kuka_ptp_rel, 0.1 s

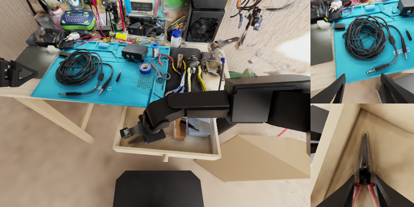R joints -52 15 97 -93 -45 26 60, 378 56 -61, -9 25 -96, 93 36 1, 34. L joints 2 -47 17 103 56 -18 -73, 519 421 146, 64 -20 -74, -30 -95 -1, 59. Torso joints 19. Base. Camera 220 24 464, 50 0 -87, 0 -100 0

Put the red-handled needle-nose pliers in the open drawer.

R: PTP_REL {A1 0.30, A2 -0.20, A3 0.20, A4 0.22, A5 0.05, A6 0.00, A7 0.00}
R: GRIP(0.0)
L: GRIP(59.7)
